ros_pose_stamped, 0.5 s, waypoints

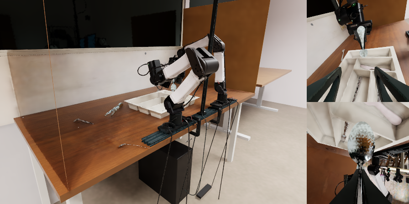R 267 -53 170, -19 73 -66, -91 -39 -17, 6. L 225 82 207, 41 -89 -19, -88 -33 -33, 61. Camera -530 913 428, 69 -66 -31, -69 -72 0
right_pose: {position: {x: 0.2674, y: -0.0533, z: 0.1697}, orientation: {x: -0.779, y: 0.473, z: 0.296, w: 0.287}}
right_gripper: {position: 0.0064}
left_pose: {position: {x: 0.2246, y: 0.0819, z: 0.2073}, orientation: {x: 0.569, y: -0.521, z: 0.586, w: 0.247}}
left_gripper: {position: 0.0611}

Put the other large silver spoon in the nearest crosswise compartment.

right_pose: {position: {x: 0.2468, y: 0.0017, z: 0.2026}, orientation: {x: -0.750, y: 0.412, z: 0.368, w: 0.364}}
right_gripper: {position: 0.0000}
left_pose: {position: {x: 0.2099, y: 0.0803, z: 0.2206}, orientation: {x: 0.530, y: -0.460, z: 0.639, w: 0.314}}
left_gripper: {position: 0.0623}
